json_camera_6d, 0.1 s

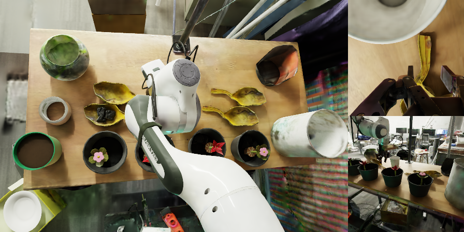R -98 -57 794, -37 13 92, -24 94 -23, 42. Camera 842, 21 -16 -97
{"arm": {"position": [-0.098, -0.057, 0.794], "rotation": [0.898, 0.308, 0.315, -0.243, 0.943, -0.227], "gripper": 0.042}}

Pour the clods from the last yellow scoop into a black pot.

{"arm": {"position": [-0.107, -0.025, 0.759], "rotation": [0.925, 0.298, 0.235, -0.246, 0.942, -0.227], "gripper": 0.042}}
